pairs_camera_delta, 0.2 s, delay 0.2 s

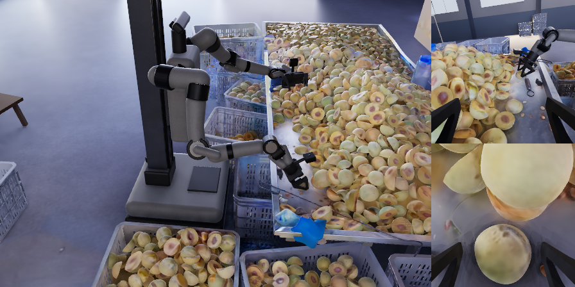R 368 161 1607, 61 59 53, 16 56 -81, 82. L 414 -294 1909, 7 54 -84, -99 12 -1, 89. Base. Camera 1461, 0 -83 -56

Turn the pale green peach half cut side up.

R: position x=+0 y=+4 z=+3 rotation rx=+0.0 ry=-0.1 rz=+0.1 grip=-1 | L: rotation rx=+0.1 ry=+0.0 rz=-0.1 grip=+1
